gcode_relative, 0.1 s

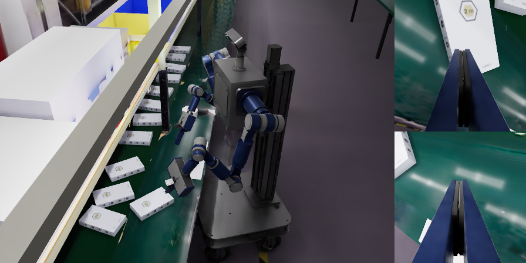R 380 -33 145, 50 35 -79, 3 -92 -39, 0. L 492 324 139, 39 -33 -86, 17 -89 42, 0. Base. Camera 656 1535 1305, -20 -80 -56, -97 24 0

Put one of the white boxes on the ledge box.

M100 (base) 4.7 -1.3 0.2
